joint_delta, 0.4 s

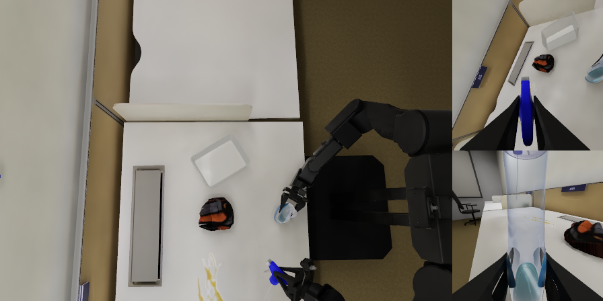R joints -4 23 51 -83 -14 13 -23, 310 19 95, 53 85 1, 85 -53 -1, 44. L joints 29 -61 -39 129 31 -12 -51, 390 191 346, 72 -40 -57, -70 -39 -60, 22. Camera 555 -14 1367, -1 -17 -98, -100 2 1

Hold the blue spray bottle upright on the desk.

R513524493492499498489456 L424508469454345487507478
